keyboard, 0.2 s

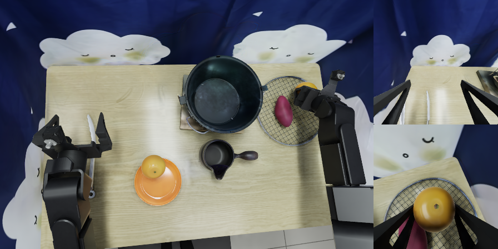R 486 664 211, 11 81 58, 97 4 -23, 72. L -203 523 87, -7 36 93, 100 0 7, 99. Camera 733, 10 98 15, 99 -10 0

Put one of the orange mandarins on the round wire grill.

R> d1 f6 w1 x27
